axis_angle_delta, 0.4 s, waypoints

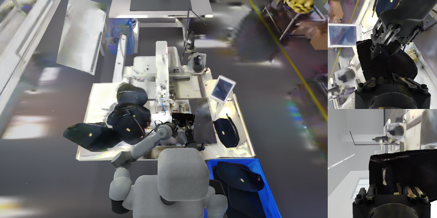R 525 -160 256, 99 11 -9, -9 -1 -100, 48. L 521 -106 260, 59 -44 -68, -55 40 -73, 10. Camera -83 27 1441, 52 -2 -86, -2 -100 1

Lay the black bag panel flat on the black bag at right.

right position: 0.0 0.1 0.0; rotation: -0.90 -0.30 0.31 0.7; gripper: 0.0
left position: 0.0 0.0 0.0; rotation: 0.58 0.70 0.42 0.1; gripper: 0.0
